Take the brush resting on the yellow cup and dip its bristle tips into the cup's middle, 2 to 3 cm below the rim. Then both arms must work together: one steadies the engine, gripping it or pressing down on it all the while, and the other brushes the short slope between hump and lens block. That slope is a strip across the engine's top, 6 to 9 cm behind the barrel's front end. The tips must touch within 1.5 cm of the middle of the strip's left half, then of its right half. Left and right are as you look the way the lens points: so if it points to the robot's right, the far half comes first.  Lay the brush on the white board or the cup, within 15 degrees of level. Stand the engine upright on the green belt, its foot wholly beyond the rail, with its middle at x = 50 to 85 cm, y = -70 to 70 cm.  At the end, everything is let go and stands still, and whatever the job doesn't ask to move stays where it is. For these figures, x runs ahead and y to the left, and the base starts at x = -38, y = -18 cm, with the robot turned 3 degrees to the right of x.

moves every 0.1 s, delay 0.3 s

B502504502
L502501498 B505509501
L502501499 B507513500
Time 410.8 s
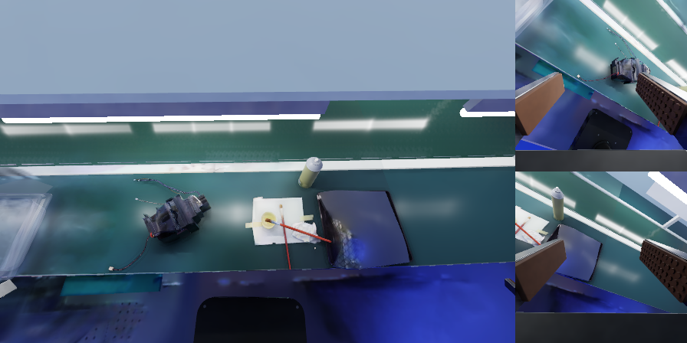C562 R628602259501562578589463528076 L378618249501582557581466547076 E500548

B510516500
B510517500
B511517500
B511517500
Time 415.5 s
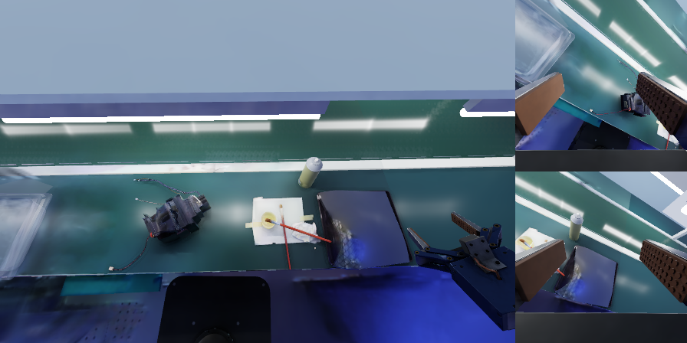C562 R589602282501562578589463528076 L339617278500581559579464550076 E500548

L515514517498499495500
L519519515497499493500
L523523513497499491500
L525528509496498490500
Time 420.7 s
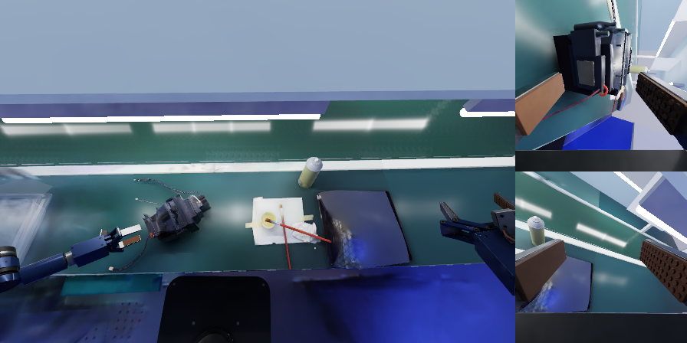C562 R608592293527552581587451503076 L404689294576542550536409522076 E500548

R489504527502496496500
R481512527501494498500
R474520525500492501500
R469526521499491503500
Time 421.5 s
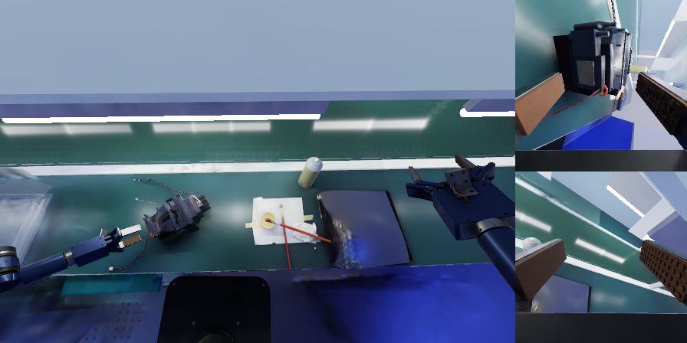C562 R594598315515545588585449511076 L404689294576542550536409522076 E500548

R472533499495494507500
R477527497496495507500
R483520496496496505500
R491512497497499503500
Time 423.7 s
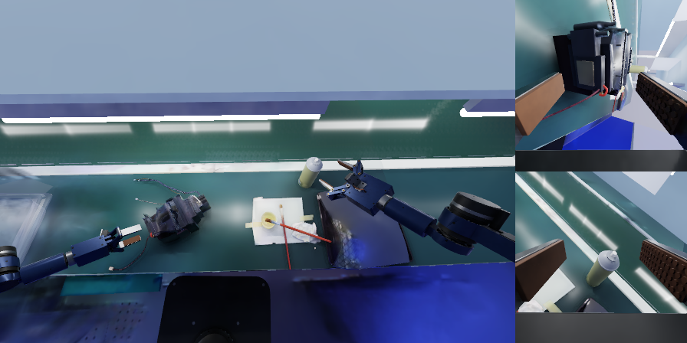C562 R554653330446553566561471574076 L404689294576542550536409522076 E500548

R479563441485483503500
R486546452488488502500
R493526472493494501500
R497509489497498500500
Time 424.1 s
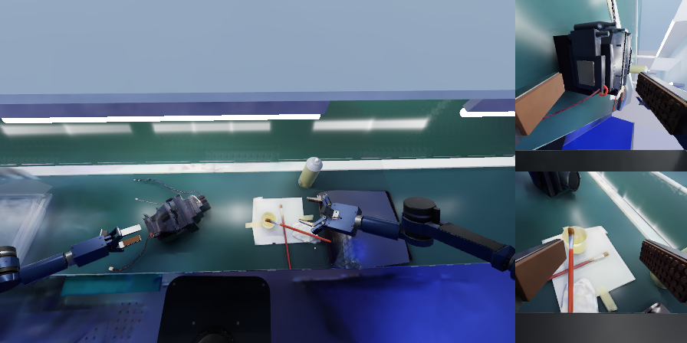C562 R541684306427561532535494593076 L404689294576542550536409522076 E500548

R499501498
hold
hold
hold
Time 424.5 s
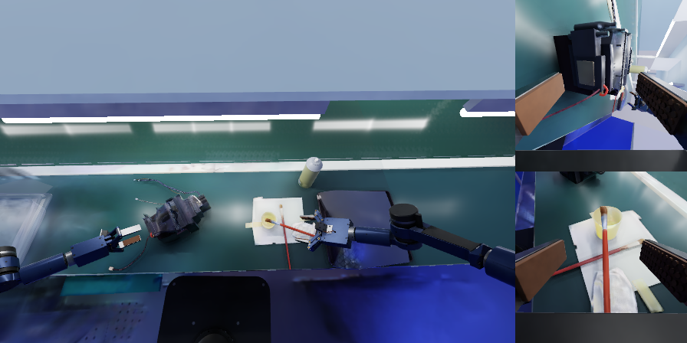C562 R539691299425562523530500595076 L404689294576542550536409522076 E500548

R497505502501500501473 L503503501
R494510503501499501473 L506506503
R492511503500499500481 L508506504500499499500
R492511504 L508506504
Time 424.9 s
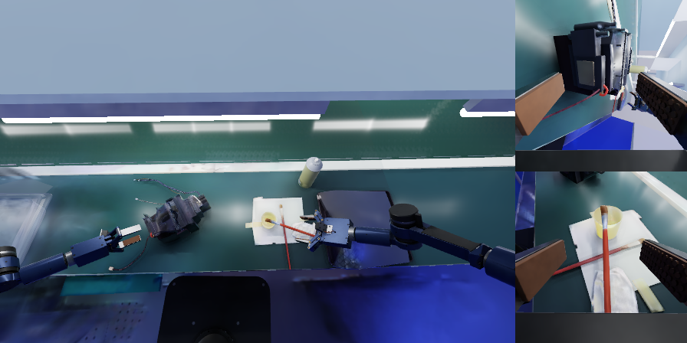C562 R539692300425561524530499595068 L404690294576542550536409522076 E500548

R492511504 L508507504
R494508503 L506505503
R495507502500499500487 L507504503
R494508501500499500487 L508505505
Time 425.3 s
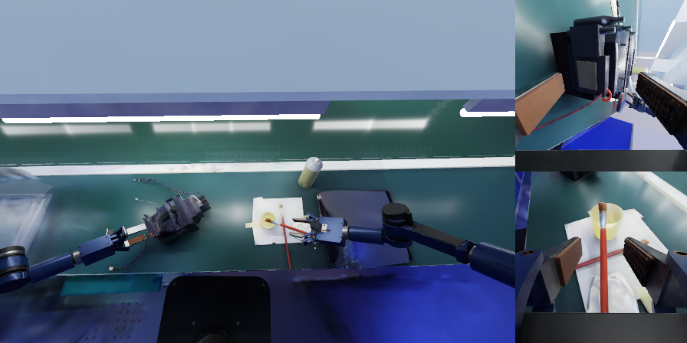C562 R535697301424561523529500596047 L407693296576542550535409523076 E500548

R494508501500500500491 L508505505
R496507501 L506504504
R497506501500500500491 L505502503
R497505500500500500491 L504502502
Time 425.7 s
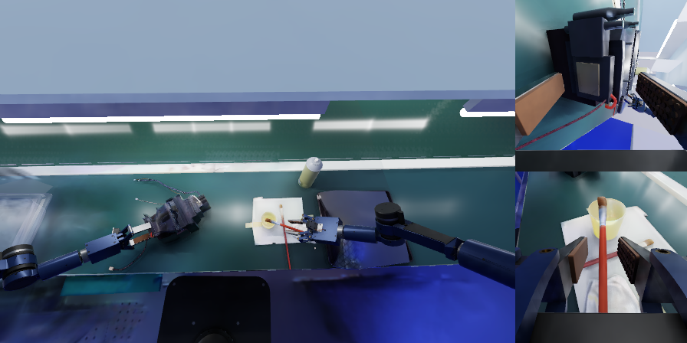C562 R533700302424561523528500596033 L410695298576542550535409523076 E500548

R498502500500500500469 L502501501500500500460
R499500500500500500475 L501500500500500500460
R500500500500500500488 L501500500500500500460
R500500500500500500493 L500500500500500500460
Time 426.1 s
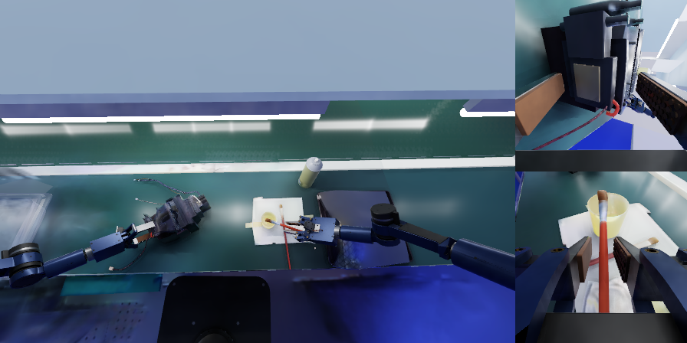C562 R532702302424561523529500596012 L412696299576542550535409523067 E500548

R500500500500500500493 L500500500500500500460
R500500500500500500493 L500500500500500500460
R500497500
R500494500
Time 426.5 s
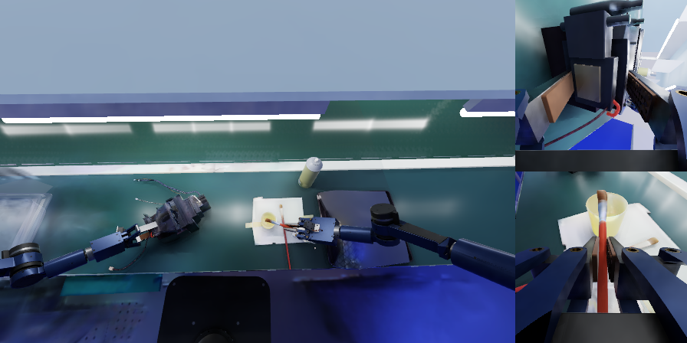C562 R532702302424561523529500596008 L412696299576542550535409523056 E500548

R500494500
R500495501
R500495501
R500495500
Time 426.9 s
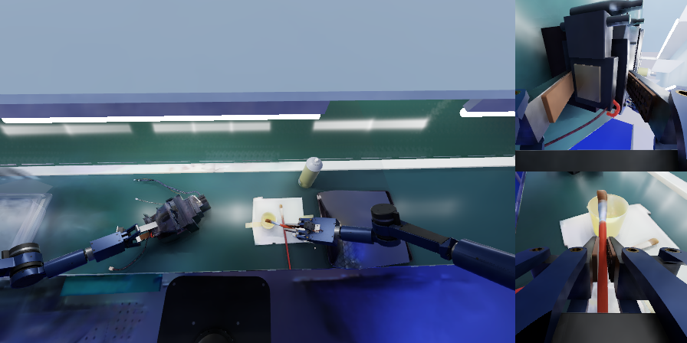C562 R532700302424561523529500596008 L412696299576542550535409523056 E500548

R501496500
R501496500
R500497500
R500497501
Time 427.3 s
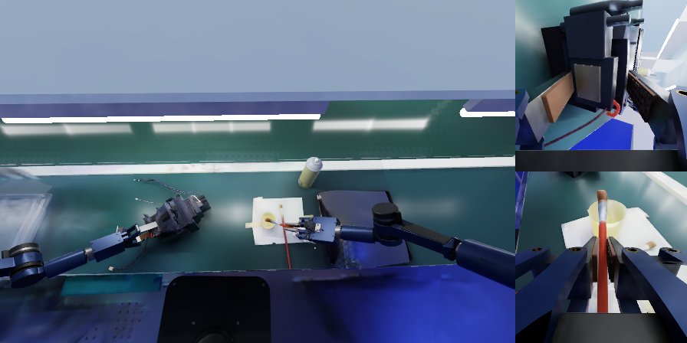C562 R532699302424561523529500596008 L412696299576542550535409523056 E500548

R500497500
R500498500
R500498500
R500497500
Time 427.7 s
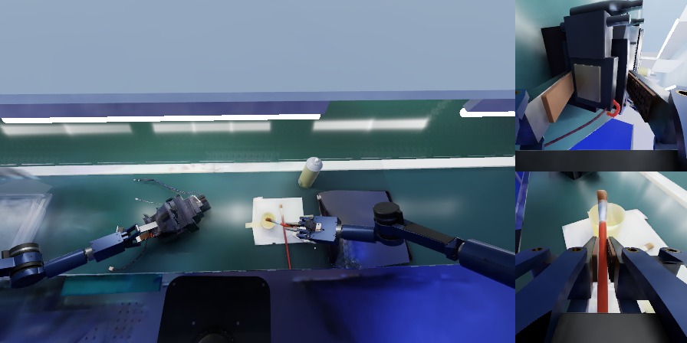C562 R532697302424561523529500596008 L412696299576542550535409523056 E500548

R500497501
R500498501
R500498500
R500497500
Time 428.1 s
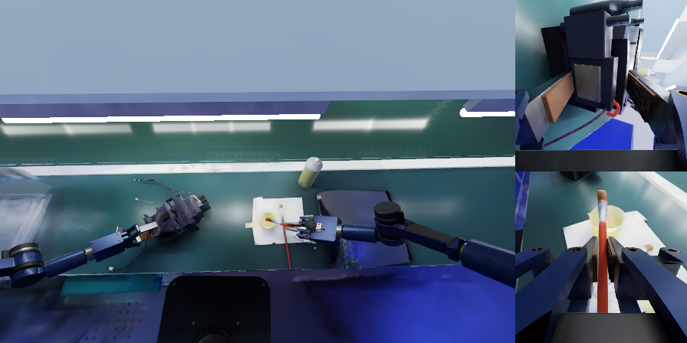C562 R532696302424561523529500596008 L412696299576542550535409523056 E500548

R500497500
R500498500
R501498500
hold
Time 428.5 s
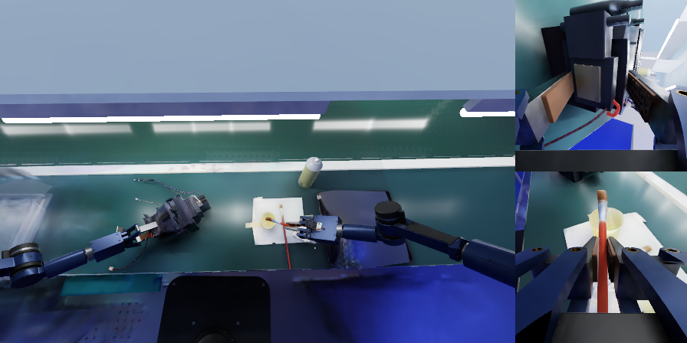C562 R532695302424561523529500596008 L412696299576542550535409523056 E500548

hold
hold
hold
R499500500501498500493
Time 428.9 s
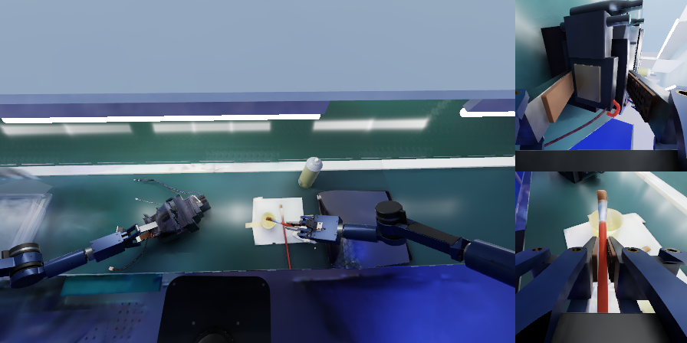C562 R532695302424561523529500596008 L412696299576542550535409523056 E500548

R496498499506493498493
R492496497512487495493
R489493495517480494493
R487491495521474492493
R487491497526470490493
R487489499530466490493
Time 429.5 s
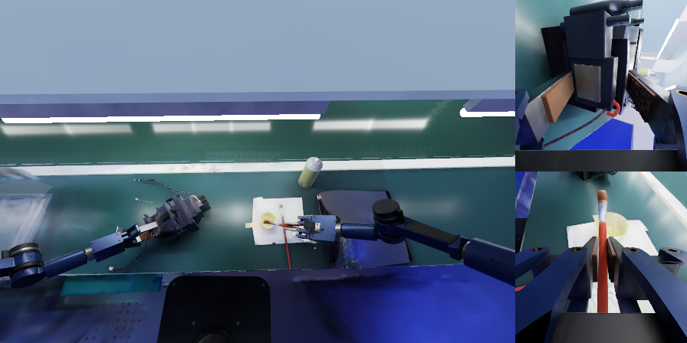C562 R529693301424563519510483598008 L412696299576542550535409523056 E500548

R488488501532464490493
R489487505534462489493
R490485509535462489493
R490483512536461489493
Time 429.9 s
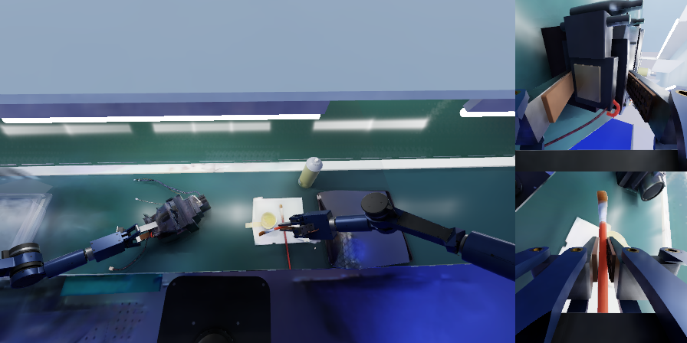C562 R524689300428569510458445572008 L412696299576542550535409523056 E500548

R490481515536461488493
R490480518535464489493
R490479519533467490493
R491479518529470490493
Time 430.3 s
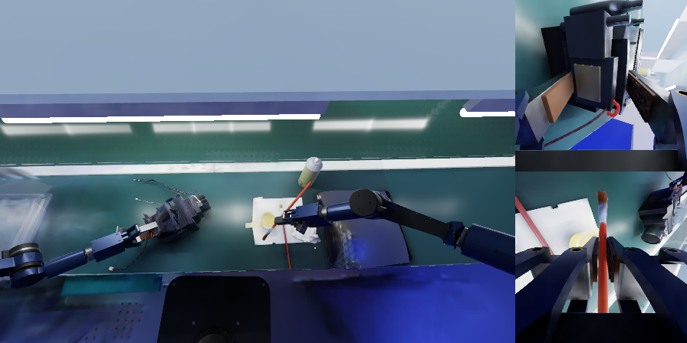C562 R520682305436576509424436500008 L412696299576542550535409523056 E500548

R492480516525474491493
R493483514521479493493
R494487511515485495493
R497492507509492497493
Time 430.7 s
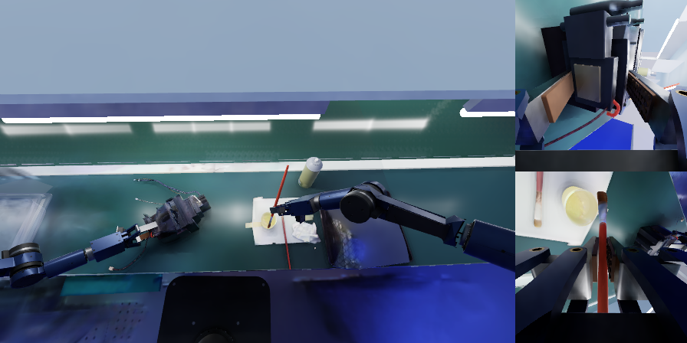C562 R516673312442580516430461440008 L412696299576542550535409523056 E500548

R499497502503497498493
hold
hold
hold
